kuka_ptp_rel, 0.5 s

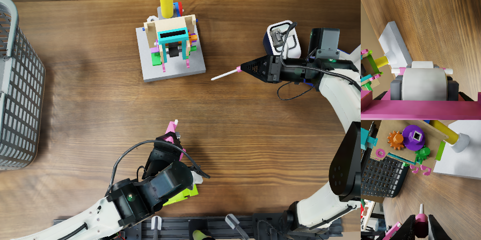R joints -6 105 70 -28 -70 0, 399 -136 186, 26 91 -31, 38 -40 -83, 13. L joints -62 58 26 -18 -35 66, 212 72 127, 76 -19 -62, -55 33 -77, 61. Camera 44 41 903, 29 0 -96, -2 -100 0

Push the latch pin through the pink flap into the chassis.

R: PTP_REL {A1 0.31, A2 8.97, A3 8.78, A4 14.65, A5 -3.54, A6 29.46}
R: GRIP(0.0)
L: PTP_REL {A1 1.49, A2 0.46, A3 1.64, A4 0.11, A5 -1.58, A6 -13.73}
L: GRIP(51.0)
